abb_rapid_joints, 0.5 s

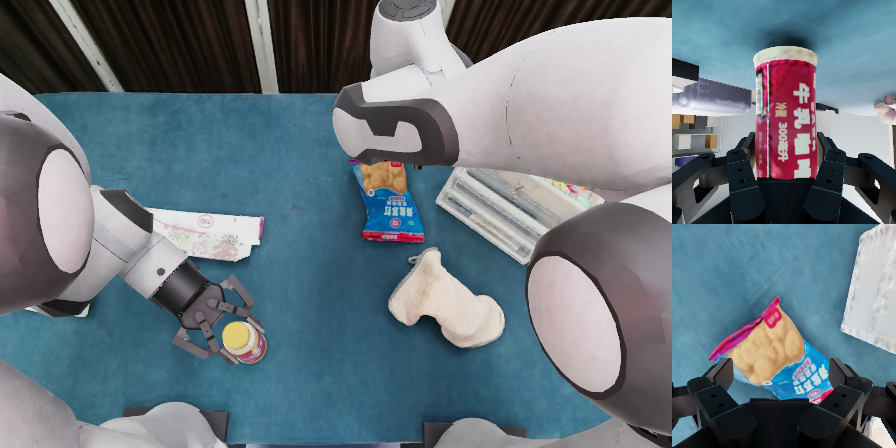R joints 13 17 5 -126 -9 137 8, 512 -99 111, -6 -10 -99, -46 -88 12, 85. L joints -11 15 22 -158 -45 101 -47, 168 140 90, -54 -76 -35, 82 -58 -1, 50. Camera 93 8 854, 35 -1 -94, 5 -100 3
T_ROB_R: MoveAbsJ [12.6,16.6,5.2,-125.7,-9.1,136.8,7.5], vmax, fine, tool0;
T_ROB_R: g_MoveTo 84.9;
T_ROB_L: MoveAbsJ [-10.8,15.4,21.5,-157.8,-44.6,101.0,-47.0], vmax, fine, tool0;
T_ROB_L: g_MoveTo 50.1;

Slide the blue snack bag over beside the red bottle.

T_ROB_R: MoveAbsJ [12.7,16.7,5.3,-125.6,-9.1,136.8,7.5], vmax, fine, tool0;
T_ROB_L: MoveAbsJ [-10.8,16.0,21.5,-157.3,-45.1,100.8,-46.6], vmax, fine, tool0;
T_ROB_L: g_MoveTo 10.2;
